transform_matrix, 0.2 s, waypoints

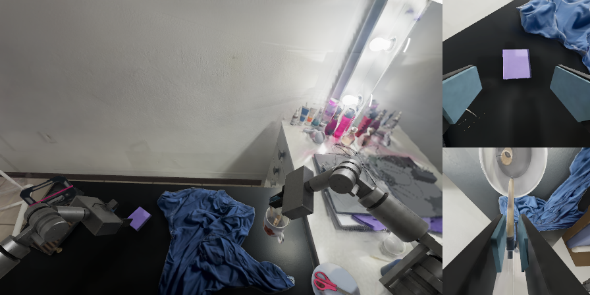R 453 -202 156, 16 48 -86, -95 31 0, 13. L 443 360 83, 41 -30 -86, -60 -80 -1, 82. Base. Camera 78 -1 821, 69 -2 -72, -1 -100 1
right matrix: -0.265 -0.951 0.157 0.453 -0.820 0.308 0.483 -0.202 -0.508 -0.001 -0.862 0.156; gripper: 0.013
left matrix: 0.687 -0.601 0.409 0.443 -0.520 -0.799 -0.300 0.360 0.507 -0.007 -0.862 0.083; gripper: 0.082
base: 0.000 0.000 0.000

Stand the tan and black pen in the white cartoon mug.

right matrix: -0.271 -0.952 0.141 0.443 -0.829 0.305 0.469 -0.208 -0.490 0.010 -0.872 0.107; gripper: 0.000
left matrix: 0.687 -0.601 0.409 0.443 -0.520 -0.800 -0.300 0.360 0.507 -0.007 -0.862 0.083
